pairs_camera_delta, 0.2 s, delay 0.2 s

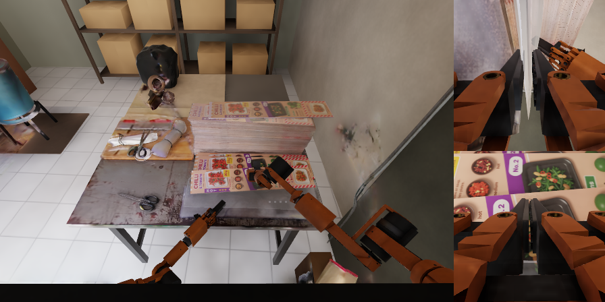R 124 94 996, 2 -1 100, 100 2 -2, 1. L -22 226 904, 64 -56 53, 1 -68 -73, 7. Base. Camera 867, 0 -68 -74

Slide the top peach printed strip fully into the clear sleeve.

R: position x=+2 y=+8 z=-7 rotation rx=-6.3 ry=+0.1 rz=+0.3 grip=+1 | L: position x=+1 y=-1 z=-1 rotation rx=-0.1 ry=+0.0 rz=-0.1 grip=-7 | base forward=+0 left=+0 turn_left=+0.0
